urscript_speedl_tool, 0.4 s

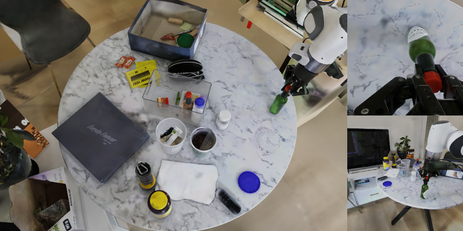R 438 895 554, -16 99 -4, 21 -1 -98, 24. Camera 1049, 0 89 45, 100 0 0

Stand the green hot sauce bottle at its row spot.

speedl(in_tool([0.000, 0.005, 0.000, -0.01, 0.00, 0.00]), a=5)
rq_move(255)
